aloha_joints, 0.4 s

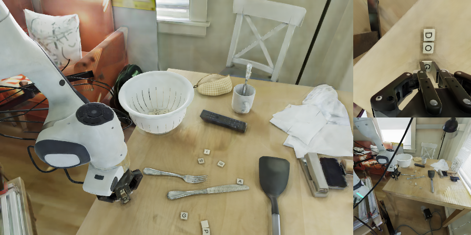R joints 38 16 -24 -159 42 171 62, 357 21 18, 0 0 -100, 100 2 0, 17. Camera 318 -369 680, 36 63 -69, 85 -53 -3
[0.659, 0.276, -0.427, -2.771, 0.732, 2.979, 1.089, 0.19]

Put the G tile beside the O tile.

[0.680, 0.287, -0.418, -2.762, 0.742, 2.976, 1.129, 0.00]
